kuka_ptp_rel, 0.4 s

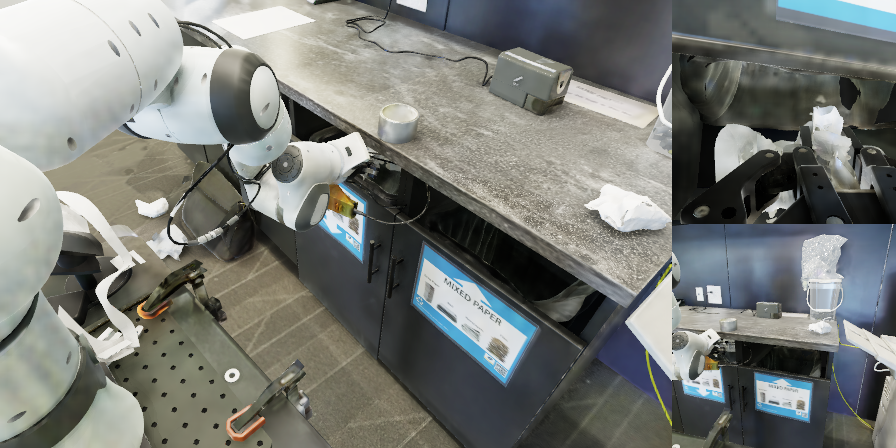R joints 31 90 -7 -69 20 219 -2, 744 295 -136, 85 20 -49, -23 97 0, 27. Camera 86 -315 480, 49 55 -68, 74 -67 0

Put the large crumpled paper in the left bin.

PTP_REL {A1 0.12, A2 2.69, A3 -1.31, A4 5.20, A5 1.31, A6 -2.75, A7 -0.25}
GRIP(0.4)
